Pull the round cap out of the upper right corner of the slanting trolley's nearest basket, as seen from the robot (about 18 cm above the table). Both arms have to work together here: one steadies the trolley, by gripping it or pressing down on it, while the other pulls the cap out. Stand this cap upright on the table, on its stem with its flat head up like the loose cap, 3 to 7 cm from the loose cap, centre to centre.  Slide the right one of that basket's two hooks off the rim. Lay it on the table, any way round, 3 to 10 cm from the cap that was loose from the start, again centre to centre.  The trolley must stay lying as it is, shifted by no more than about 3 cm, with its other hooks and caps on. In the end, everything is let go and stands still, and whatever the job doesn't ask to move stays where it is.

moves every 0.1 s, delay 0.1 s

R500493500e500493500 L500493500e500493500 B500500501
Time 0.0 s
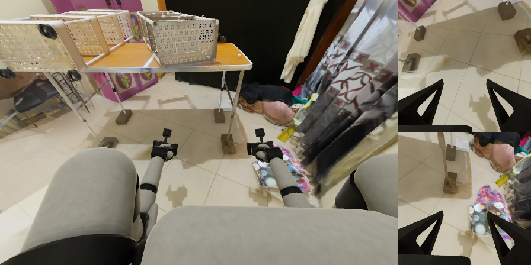C544 R586657382514566574598481498090e574604265 L449660383489567573598520496089e456604267

R500488498e500486499 L501485501e500486500
R500482498e500480499 L501479501e500480500
R500480498e500478500 L501477501e500478500
R500480498e500478499 L501476501e500478500
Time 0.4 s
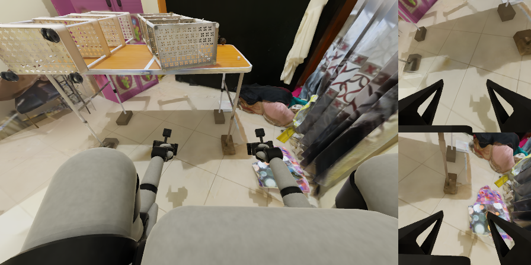C544 R586657382514566574598481498090e574604265 L449660383489567573598520496089e456604267

R500480498e500478500 L501476501e500477500
R500479499e500478500 L501477501e500477500
R500479499e500477500 L501477501e500477500
R500479499e500478500 L501477501e500477500
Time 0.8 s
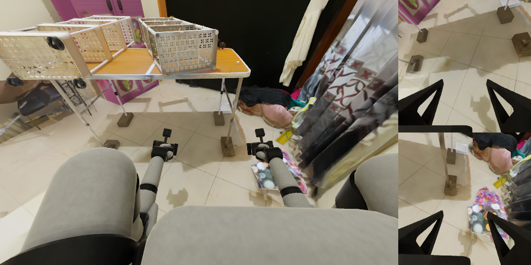C544 R586657382514566574598481498090e574604265 L449660383489567573598520496089e456604267

R500479499e500478499 L501477500e500477500
R500478499e500478499 L501477500e500477500
R500478499e500477500 L501476501e500477500
R500479499e500478499 L501476501e500477500
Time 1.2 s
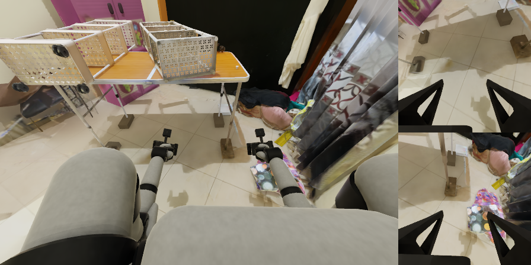C544 R586657382514566574598481498090e574604265 L449660383489568573598520496089e456604267

R500479499e500478500 L501476501e500477500
R500479499e500478499 L501476501e500477500
R500478499e500478499 L501476501e500477500
R500478499e500477499 L501476501e500477500
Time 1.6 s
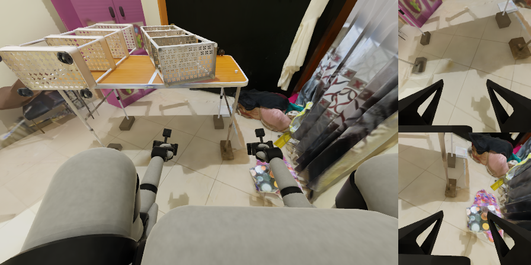C544 R586657382514566574598481498090e574604265 L449660383489568573598520496089e456604267

R500479499e500477500 L501477501e500477500
R500479499e500477500 L501477500e500477500
R500478499e500478500 L501477500e500478500
R500478499e500478499 L501476501e500477500
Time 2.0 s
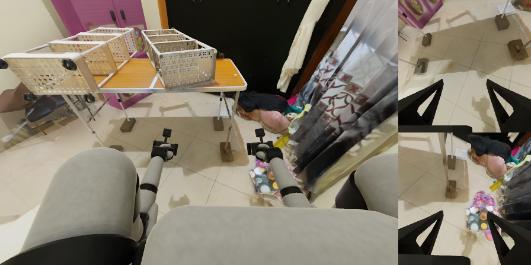C544 R586657382514566574598481498090e574604265 L449660383489568573598520496089e456604267

R500479499e500478500 L500477501e500477500
R500478499e500477500 L500477501e500477500
R500478499e500477500 L501477500e500477500
R500479499e500478500 L501477500e500477500
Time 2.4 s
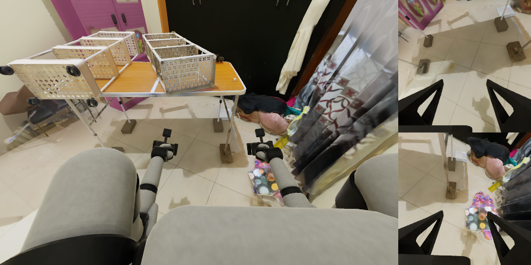C544 R586657382514566574598481498090e574604265 L449660383489568573598520496089e456604267

R500479499e500478500 L501476501e500478500
R500479499e500478500 L500476501e500478500
R500479499e500478499 L501477501e500477500
R500478499e500477499 L501477500e500477500
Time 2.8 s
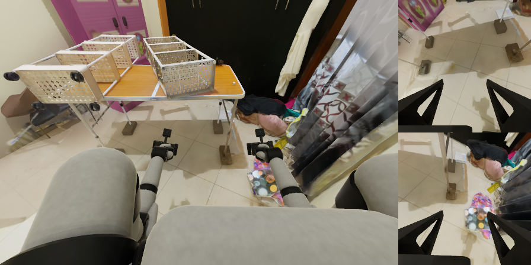C544 R586657382514566574598481498090e574604265 L449660383489568573598520496089e456604267

R500478499e500477500 L501476501e500477500
R500479499e500477499 L500477500e500477500
R500479499e500478499 L501477500e500477500
R500478499e500478499 L501476501e500477500
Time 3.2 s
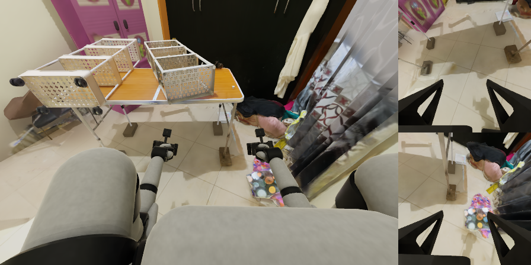C544 R586657382514566574598481498090e574604265 L449660383489568573598520496089e456604267

R500478499e500478499 L500476501e500477500
R500479499e500478500 L500477501e500477500
R500479499e500478500 L501477500e500477500
R500479499e500478500 L501477500e500477500
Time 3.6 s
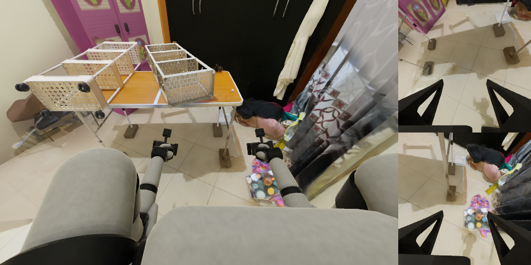C544 R586657382514566574598481498090e574604265 L449660383489568573598520496089e456604267

R500478499e500477500 L501477500e500477500
R500478499e500478499 L500477501e500477500
R500478499e500478500 L500476501e500477500
R500478500e500478500 L501476501e500477500
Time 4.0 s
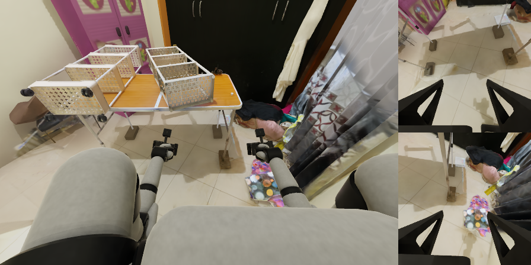C544 R586657382514566574598481498090e574604265 L449660383489568573598520496089e456604267

R500478500e500477500 L501477501e500477500
R500478500e500477500 L501477500e500477500
R500478499e500478500 L501476501e500477500
R500477499e500478500 L501476501e500477500
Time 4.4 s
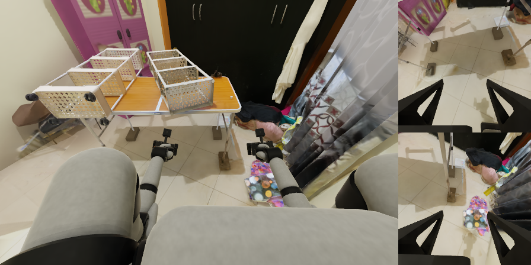C544 R586657382514566574598481498090e574604265 L449660383489568573598520496089e456604267

R500478500e500478500 L501477501e500478500
R500477500e500477500 L500477500e500478500
R501478500e500477500 L500477500e500477500
R500478500e500477500 L501477500e500477500
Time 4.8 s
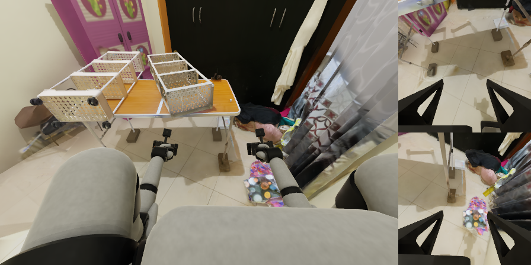C544 R586657382514566574598481498090e574604265 L449660383489568573598520496089e456604267

R500477500e500477500 L501477501e500477500
R500477500e500478500 L500477500e500477500
R500478499e500478499 L501477500e500477500
R500478499e500478499 L500477500e500477500
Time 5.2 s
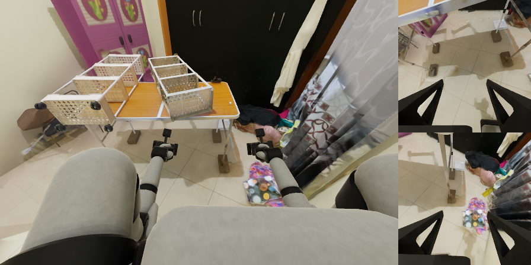C544 R586657382514566574598481498090e574604265 L449660383489568573598520496089e456604267

R500478499e500478500 L500477501e500477500
R500478500e500477500 L500477501e500477500
R501477500e500477500 L501476501e500477500
R500477500e500477500 L501477500e500478500
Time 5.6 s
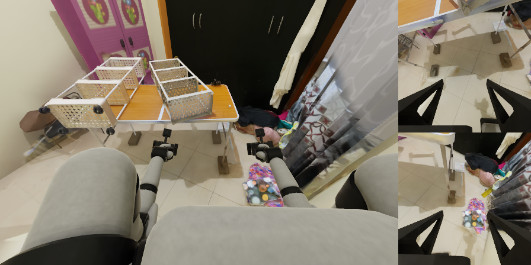C544 R586657382514566574598481498090e574604265 L449660383489568573598520496089e456604267

R500484500e500484500 L501483500e500484500
R500491500e500491500 L500490500e500491500
R500497499e500496500 L500496500e500496500
Re500497500 L500498500e500497500
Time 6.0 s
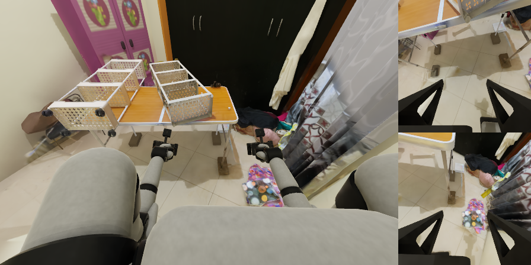C544 R586657382514566574598481498090e574604265 L449660383489568573598520496089e456604267

R500498500e500498500 L500498501e500497500
R500497501e499498500 L500498500e500497500
R500498500 L500498500
hold
L500498500
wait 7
R489492492503498502460 L500485495499506499476
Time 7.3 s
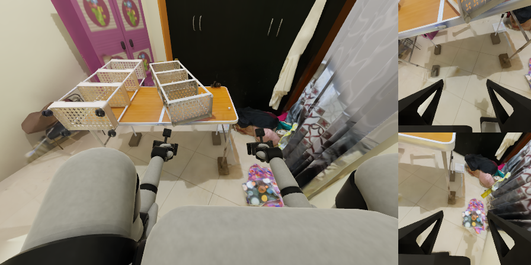C544 R586657382514566574598481499090e574604264 L449660383489568573598520496089e456604267

R478485484507495503460 L501472490499511498476
R475485478508495504460 L500467487499514498487
R475491474506494504469 L500471484499514498500
R474487476507494504485 L497474480498513498500
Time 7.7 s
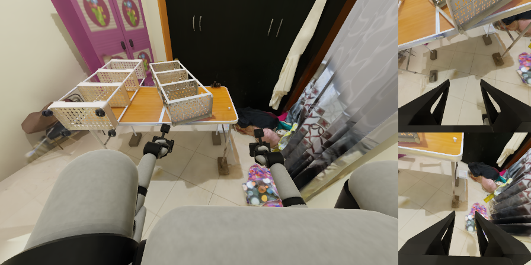C544 R578651377507559580599485502035e573607255 L450648381502568574597518482064e447602262

R474484480508494504495e494505468 L498474481498513498500
R474485479508494504500e492504468 L500472482498514498500
R475486477508495504500 L500472480498514498500
R474485478508495504500 L499473479498513499500
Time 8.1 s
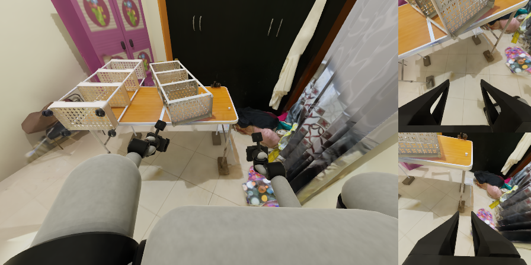C544 R568644369498550587599490508024e572609243 L450637374517568571592514464064e436598256

R474485478508494504500 L500475478498513499500
R474484478508494503500 L501476476497514498500
R474485479507494503500 L501476477497514498500
R474485479507494504500 L502477476498514498500
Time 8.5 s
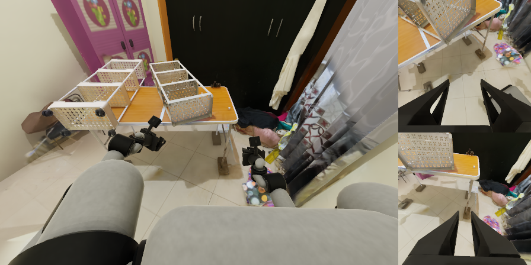C544 R558638361489539591599494515024e571610232 L449625366531569565584511447064e427591250

R476483478508495503500 L503476474498514497500
R474484478508495503500 L503478474498514497500
R474485478508494503500 L504478474498514498500
R475483479508494503500 L504478473498515498500
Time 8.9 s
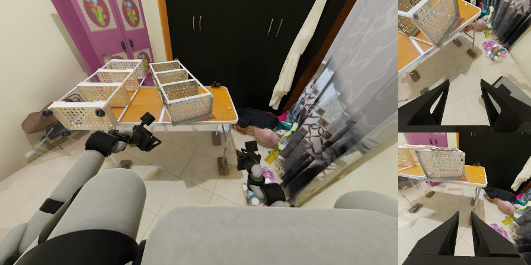C544 R548631353480527594598497521024e570608223 L449615357545569557574508433064e421586243

R475483479508494503500 L504478474499515497500e491485483
R474483478508494504500e513491487 L503480473498514497500e493486483
R475484478508494503500e516490490 L503482471498514498500
R477484480507495503500 L503482473498513498500
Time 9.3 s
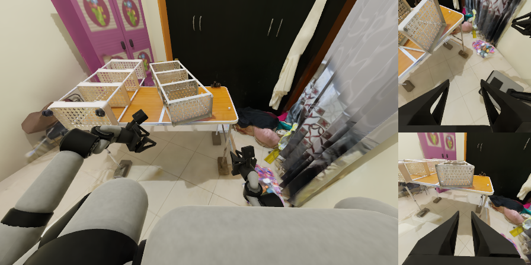C544 R536623345470514594595499530024e572606217 L449604346558568545558505419064e418581237

R486490487505497502500 L503489482499509498500
R489492489504498502500 L503491486499507498500
R489492490504498501500e512494501 L502490485499507498500e498493493
R487492489504498501500e513494502 L501489487500507499500e498492493
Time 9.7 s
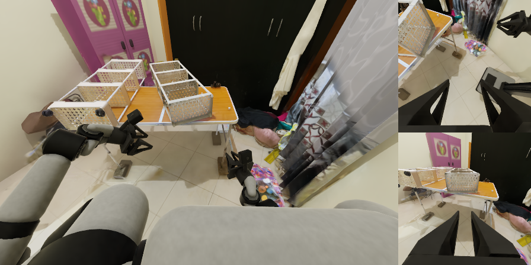C544 R530620340466507594594501534024e575604215 L450599339564568537549502413064e418580233

R490493492504498501500 L502493488499506499500
R493492496503498501500 L500494490499505498500
R494494496502498500500 L499493493500504499500
R495496495502499500500 L499494494500503499500
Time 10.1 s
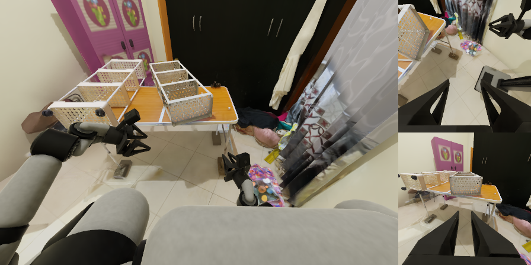C544 R527618338464503593593501536024e577603214 L450597335566568532542501409064e417579231

R494494495503499501500e509496503 L500494493500503499500
R494494495503499501500e509496504 L500494493500503499500
R495496496 L500495494500503498500e498493496
R498497499 L500496496e498493497
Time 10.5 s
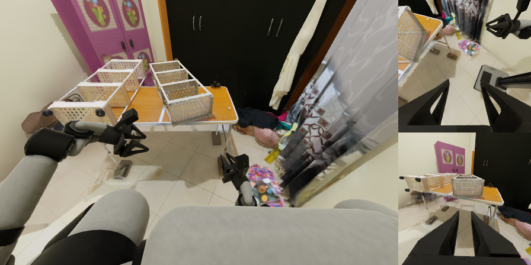C544 R525616336463500593593501537024e579602215 L451596333568567529539501408064e417579230

hold
hold
L499498501
L499498501
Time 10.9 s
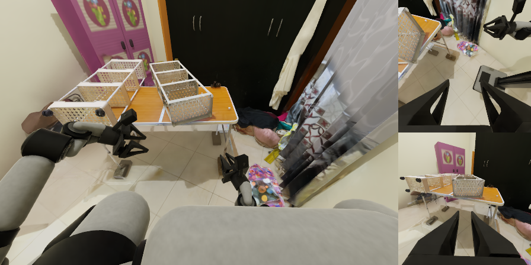C544 R525616336463500593593501537024e579602215 L451596332569567528538500408064e417578230

hold
hold
hold
hold
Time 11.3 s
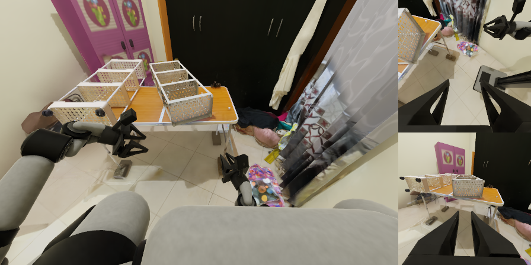C544 R525615336463499593593500537024e579602216 L450595332569567528538500407064e417578230

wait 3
B505500500
B510500500
B515499500
B518499500
B519499500
B519498500
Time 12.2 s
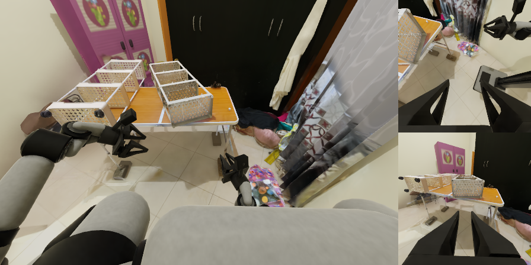C544 R524615336463499593593501537024e579602215 L450596332569567528538500407064e417577230

B519498500
B519498500
B519498500
B519498500
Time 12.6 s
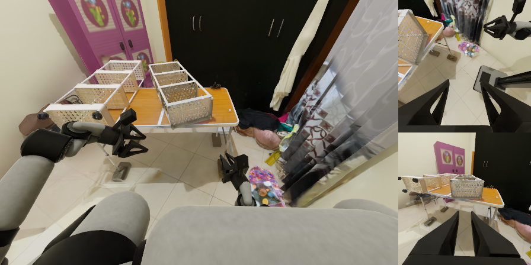C544 R524615336463499593593501537024e579602215 L450596332569567528538500407064e417577230

B519498500
B520498500
B520498500
B520498500
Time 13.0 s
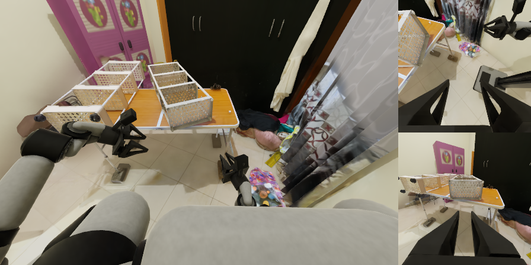C544 R524615336463499593593501537024e579602215 L450596332569567528538500407064e417577230

B519498500
B519498500
B519498500
B519498500
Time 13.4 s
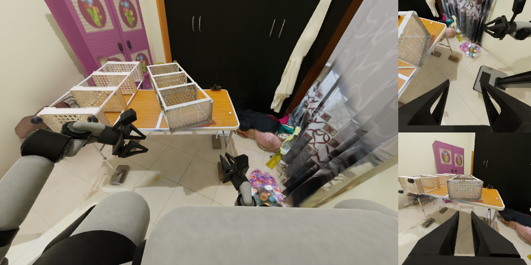C544 R524615336463499593593501537024e579602215 L450596332569567528538500407064e417577230

B519498500
B519499500
B519499500
B520499500
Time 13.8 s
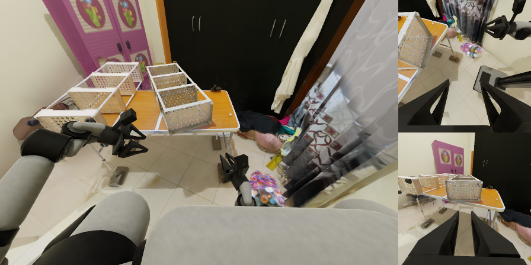C544 R524615336463499593593501537024e579602215 L450596332569567528538500407064e417577230

B520498500
B520498500
B520498500
B519498500
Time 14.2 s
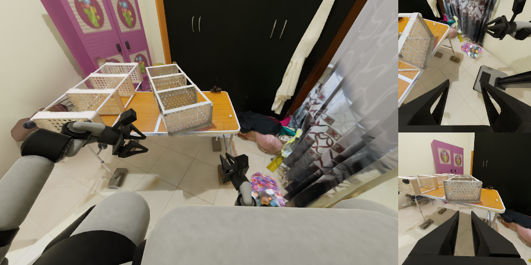C544 R524615336463499593593501537024e579602215 L450596332569567528538500407064e417577230

B519498500
B519498500
B519498500
B519498500
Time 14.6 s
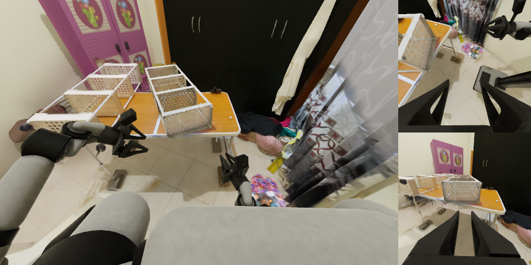C544 R524615336463499593593501537024e579602215 L450596332569567528538500407064e417577230

B519498500
B519498500
B519498500
B520498500
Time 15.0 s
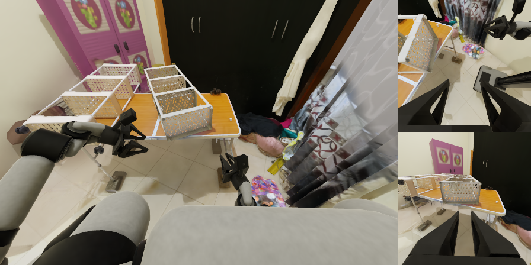C544 R524615336463499593593501537024e579602215 L450596332569567528538500407064e417577230

B520498500
B520498500
B520498500
B519498500
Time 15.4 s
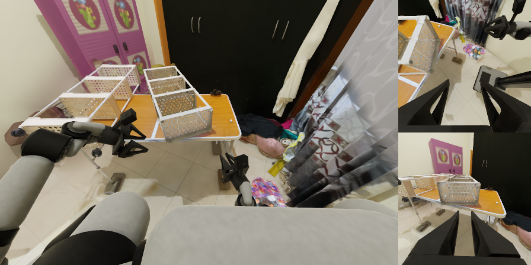C544 R524615336463499593593501537024e579602215 L450596332569567528538500407064e417577230

B519498500
B519498500
B519498500
B519498500
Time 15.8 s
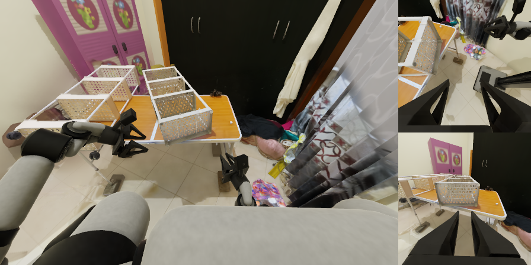C544 R524615336463499593593501537024e579602215 L450596332569567528538500407064e417577230

B519498500
B519498500
B519499500
B520499500
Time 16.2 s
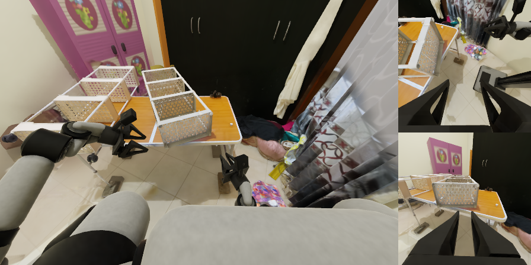C544 R524615336463499593593501537024e579602215 L450596332569567528538500407064e417577230

B520499500
B520498500
B519498500
B519498500
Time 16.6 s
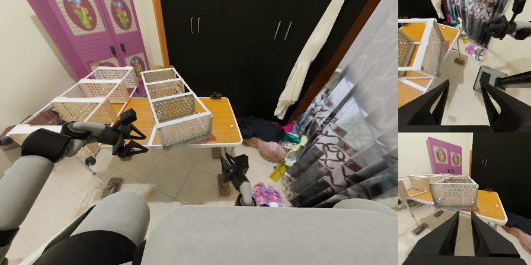C544 R524615336463499593593501537024e579602215 L450596332569567528538500407064e417577230

B519498500
B519498500
B520498500
B520498500
